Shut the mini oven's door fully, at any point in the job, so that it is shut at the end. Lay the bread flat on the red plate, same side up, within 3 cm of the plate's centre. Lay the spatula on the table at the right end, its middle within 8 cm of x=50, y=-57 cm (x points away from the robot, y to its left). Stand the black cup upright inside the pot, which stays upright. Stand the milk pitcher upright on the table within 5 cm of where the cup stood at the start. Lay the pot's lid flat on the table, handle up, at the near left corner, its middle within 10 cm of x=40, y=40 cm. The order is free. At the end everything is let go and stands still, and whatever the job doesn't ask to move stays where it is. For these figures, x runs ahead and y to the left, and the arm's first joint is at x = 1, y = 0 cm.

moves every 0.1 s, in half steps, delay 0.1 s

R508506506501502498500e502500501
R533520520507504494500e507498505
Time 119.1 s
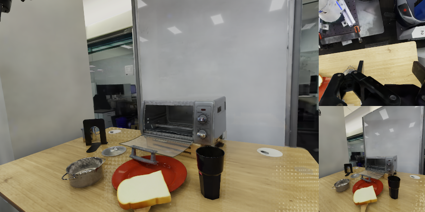C508 R376464369481596482423497564088e377398263

R569544542512508488500e513496510
R609568561519512482500e521494517
R637588573523512477500e529492525
R653600575524510473500e535490530
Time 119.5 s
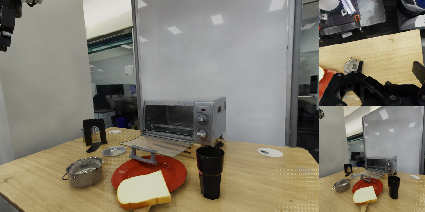C508 R387470375487599489426497567088e378398265

R654604571525506471500e539490532
R645602563525502471500e537492531
R627592553524498473500e534494527
R605578544523496477500e530496521
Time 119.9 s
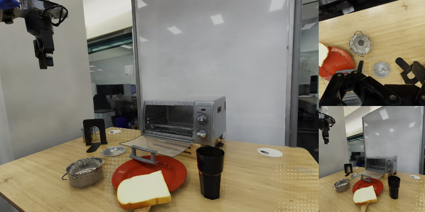C508 R410485386501600503429499570088e383396269

R577560533519494480500e524498515
R550538521514494487500e517498507
R526518511508496490500e509500499
R510504506506496496500
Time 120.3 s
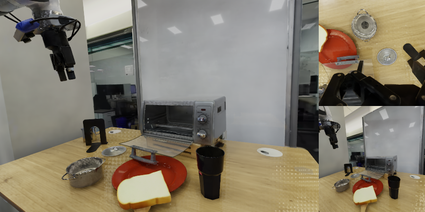C508 R422495391510599511428500569088e386396273

R505496504
R503496503
R504496502
R504496500
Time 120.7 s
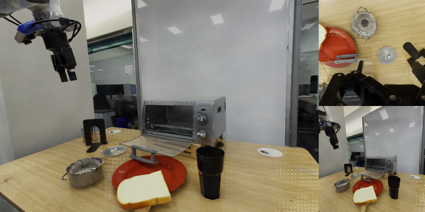C508 R423496392511599512427499569088e387396273

R504496500
R503498497
R502498496
R500498496
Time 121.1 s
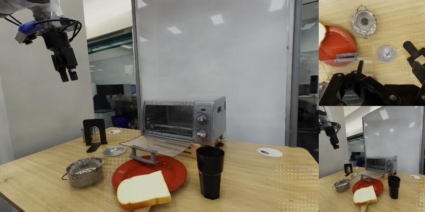C508 R423495392511598513427499568088e387396273

R499498497
R499496497
hold
hold
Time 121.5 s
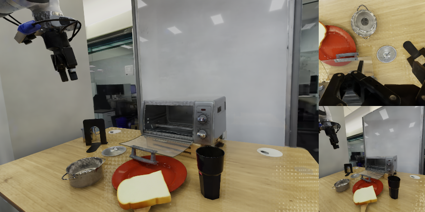C508 R423495392511598514427499568088e387396272

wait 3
R500506504e501500507
R505518515500498500500e505498519
R511536531504494500500e508496538
R518560549507490499500e515496563
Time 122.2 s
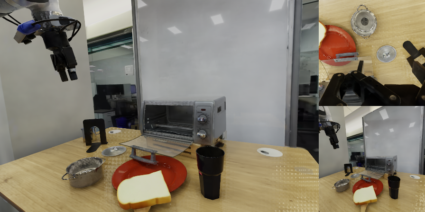C508 R423495392511598515426498568088e387396273

R526588563509486499500e523498590
R535610571511484500500e530500615
R543628574512484498500e537506633
R547642574513484499500e544516644
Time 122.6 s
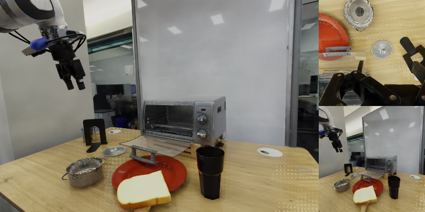C508 R426505400512597522421496561088e390396281

R549650568514482497500e549526651
R553654559515484495500e552536654
R555654545516484494500e556548651
R556650532516486492500e558556646
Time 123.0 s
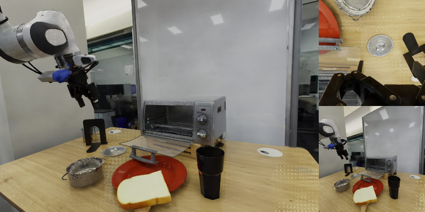C508 R432525408512594532415493552088e396398300

R553644518515486489500e558564635
R547634507514488488500e558570624
R540622497512490488500e553572611
R534606492512492488500e548570596
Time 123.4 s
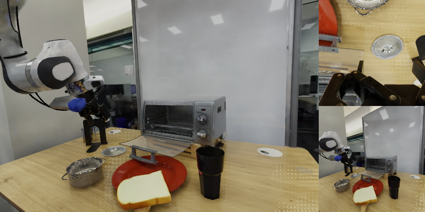C508 R440544409515590540411495545088e403406317

R531590489509494489500e543564579
R527572487506496490500e537554561
R524550490505498493500e527540544
R514532497e520526526
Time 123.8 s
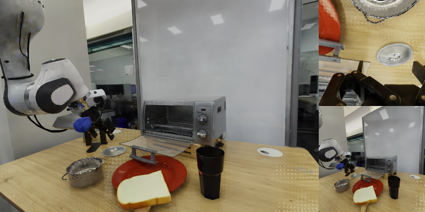C508 R444556407519587546409499541088e408413328

R508518501
R507512503
R507510505
R507510503
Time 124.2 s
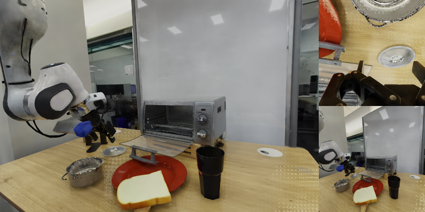C508 R444558407520586547408499540088e409416330

R507510503
R507510505
R504510506
R501508507
R500504506
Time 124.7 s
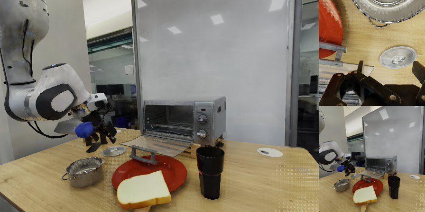C508 R445559407520586546409499541088e410416331

hold
hold
hold
hold
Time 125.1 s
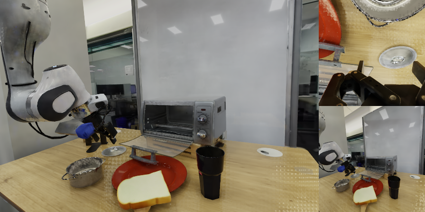C508 R445559407519586547409499540088e410417331

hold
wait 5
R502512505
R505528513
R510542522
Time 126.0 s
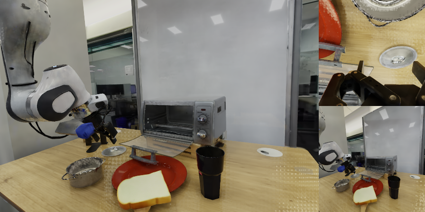C508 R445559407520586547409499541088e411417332

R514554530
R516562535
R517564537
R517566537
